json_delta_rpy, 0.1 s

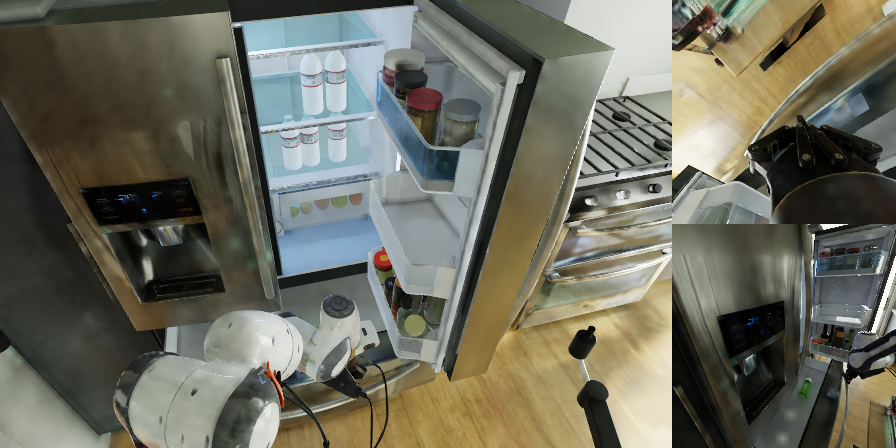R 303 -201 236, 6 -4 -100, 61 79 0, 0. Camera -268 -109 1322, 73 -11 -68, -17 -99 -2

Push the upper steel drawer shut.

{"arm": {"position": {"x": -0.1, "y": -0.2, "z": -1.4}}}
